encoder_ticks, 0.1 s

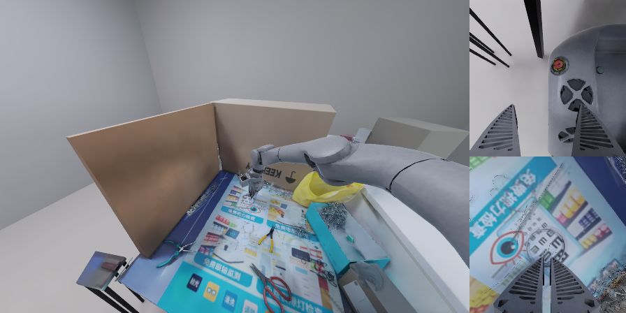R joints 36 -9 -126 -45 27 -8 53, 666 -91 31, 17 4 -98, 90 39 17, 12. L joints 106 3 -5 -97 -2 26 -5, 31 278 -290, 26 0 -97, 1 -100 1, 119. Base. Camera 46 23 667, 87 0 -49, 0 -100 1
2463,1951,613,1541,2360,1962,2647,12,3254,2084,1991,945,2023,2345,1990,119,0,0,2048

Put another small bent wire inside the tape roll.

2461,1953,613,1546,2359,1964,2648,10,3254,2084,1991,945,2023,2345,1990,119,0,0,2048
